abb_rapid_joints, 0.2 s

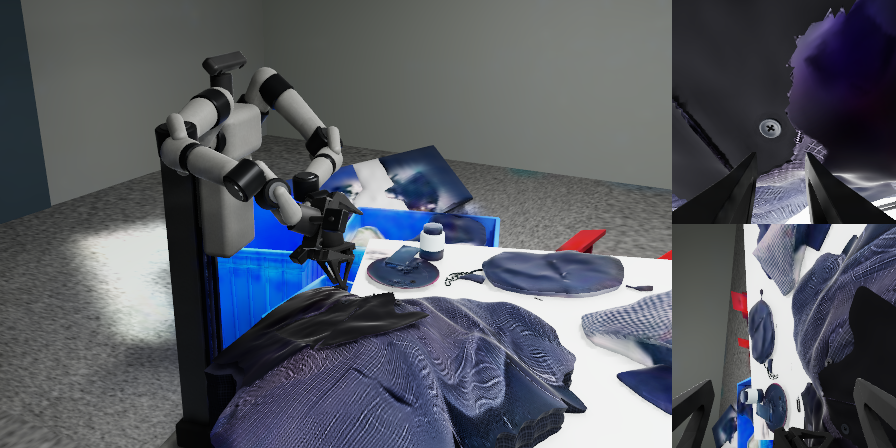R joints -52 74 -36 -62 114 63 -33, 506 -425 432, 68 61 -41, -4 -53 -85, 89. L joints -54 -18 -76 -75 -38 48 -77, 411 -245 238, 20 -6 -98, -79 58 -19, 30. Camera 923 -1648 927, -33 88 -34, 94 35 0
T_ROB_R: MoveAbsJ [-52.3,73.7,-35.9,-62.2,113.7,62.8,-32.7], vmax, fine, tool0;
T_ROB_R: g_MoveTo 89.1;
T_ROB_L: MoveAbsJ [-54.0,-18.2,-75.7,-75.2,-37.8,48.3,-77.5], vmax, fine, tool0;
T_ROB_L: g_MoveTo 29.8;

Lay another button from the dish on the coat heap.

T_ROB_L: MoveAbsJ [-54.1,-18.4,-75.4,-75.0,-37.8,49.1,-77.6], vmax, fine, tool0;
T_ROB_L: g_MoveTo 31.2;
